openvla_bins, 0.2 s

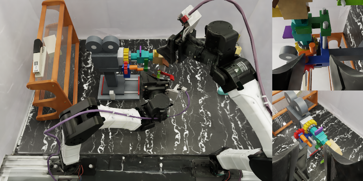R 95 -150 675, -72 -47 51, 68 -64 36, 46. L 34 -57 852, -10 -84 53, 0 53 85, 43. Camera 921, -4 -52 -85

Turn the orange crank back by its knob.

128 128 126 129 127 127 135 128 129 128 128 127 128 127
